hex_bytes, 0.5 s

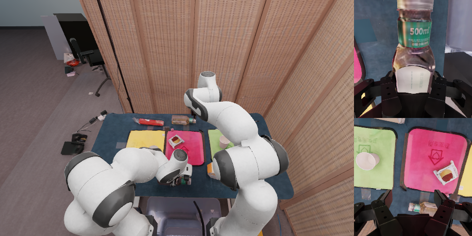R 138 815 693, -1 100 0, -99 -1 -11, 70. L -48 1043 377, -15 99 0, -11 -1 -99, 50. Camera 1133, -2 76 64, 100 2 0

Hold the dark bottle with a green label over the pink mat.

8008008008008008002BF8B0571696820AD57D8DF2
